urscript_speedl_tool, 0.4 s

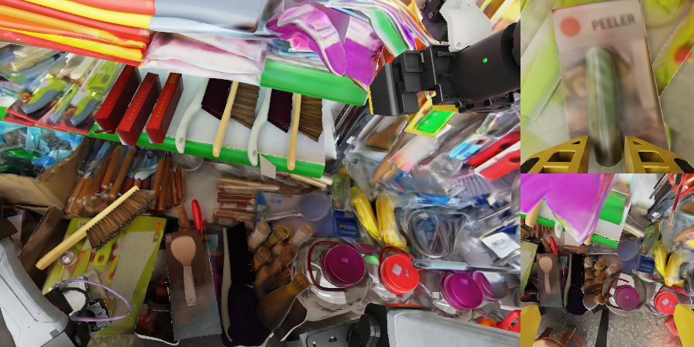R 234 226 281, -12 88 46, 98 3 20, 93. L -325 814 83, -20 90 39, 88 -1 48, 21. Camera 537, 11 83 55, 99 -13 0

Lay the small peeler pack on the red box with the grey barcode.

speedl(in_tool([0.000, 0.000, 0.000, 0.00, 0.00, 0.00]), a=5) # right
rq_move(0) # right
speedl(in_tool([0.004, -0.018, 0.001, -0.32, 0.42, 0.48]), a=5) # left
rq_move(200) # left
